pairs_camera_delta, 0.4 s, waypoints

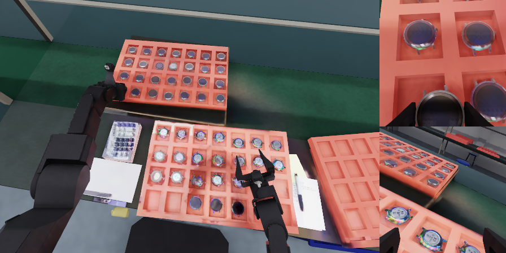R 199 99 640, -18 -86 48, 93 -31 -21, 73. L -302 -166 831, 11 -31 94, 99 15 -7, 42. Camera 795, 0 -43 -90

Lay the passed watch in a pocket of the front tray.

R: position x=-16 y=-12 z=+4 rotation rx=+11.9 ry=+5.8 rz=-25.0 grip=-19 | L: position x=+75 y=+48 z=-50 rotation rx=+4.0 ry=+11.6 rz=+15.6 grip=-6
